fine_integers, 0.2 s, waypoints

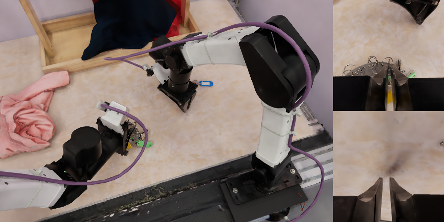R 289 -178 25, 12 3 -99, 53 -85 4, 12. L 236 2 84, 66 -70 -27, -73 -69 0, 6. Camera -118 3 724, 50 -15 -85, -30 -95 -1
28881,-17776,2461,30046,8674,1931,1242,23645,166,8424,20054,-8642,15209,567

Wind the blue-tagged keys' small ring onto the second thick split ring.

31363,-20159,3811,27182,11136,3751,1211,23649,160,8418,20061,-8646,15203,0
